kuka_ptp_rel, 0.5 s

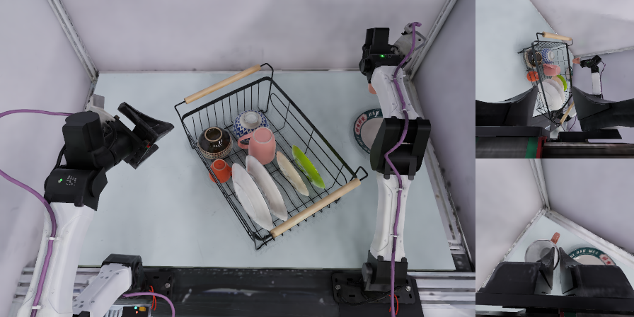R joints -2 143 135 -37 45 36, 605 -436 141, 48 -73 -50, -84 -54 -2, 9. L joints -3 51 61 -37 18 -52, 270 213 301, 82 -37 -43, 17 -57 80, 75. Camera -176 13 958, 51 3 -86, 2 -100 -2

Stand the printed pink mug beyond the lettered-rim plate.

R: PTP_REL {A1 -0.05, A2 -0.05, A3 -3.49, A4 2.57, A5 0.20, A6 -0.04}
R: GRIP(0.0)
L: PTP_REL {A1 0.00, A2 0.00, A3 0.00, A4 0.00, A5 0.10, A6 0.00}
L: GRIP(75.3)
